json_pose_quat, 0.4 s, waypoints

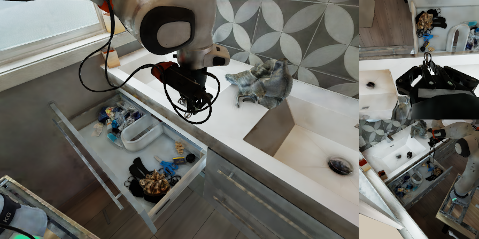R 499 -316 68, 2 2 -100, 35 94 2, 18. Camera 101 -487 447, 62 35 -70, 44 -89 -5
{"arm": {"position": [0.499, -0.316, 0.068], "rotation": [0.009, 0.178, 0.984, 0.010], "gripper": 0.018}}

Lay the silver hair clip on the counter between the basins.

{"arm": {"position": [0.542, -0.384, 0.057], "rotation": [0.001, 0.280, 0.960, -0.003], "gripper": 0.000}}
